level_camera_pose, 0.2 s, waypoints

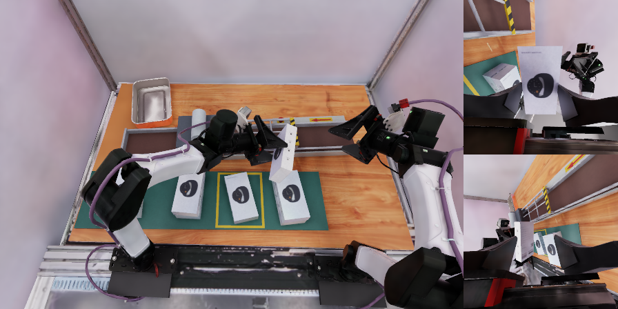R 298 620 413, -45 50 74, 60 78 -16, 86. L 123 663 402, 92 30 27, 31 -95 0, 79. Camera 855, -2 86 51, 100 2 0
R575655353455550574560578484086 L531666350592530527531405500079

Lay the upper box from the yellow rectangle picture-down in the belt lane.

R570652355446534577539591487086 L535661352599505515505400499067
